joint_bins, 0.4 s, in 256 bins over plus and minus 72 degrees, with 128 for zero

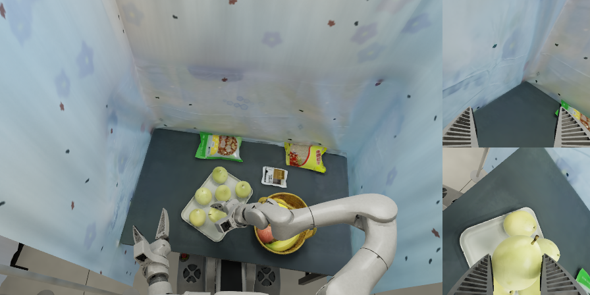R joints 14 -47 -106 -147 15 -57 29, 366 67 146, 24 44 -86, 73 50 46, 72. L joints 155 -11 6 -164 -18 6 13, 306 318 236, 88 31 -37, 44 -83 34, 119. Camera -4 53 1374, 48 1 -87, 4 -100 1

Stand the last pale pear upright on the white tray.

67 126 174 114 152 93 77 131 128 128 128 128 128 128 128 253
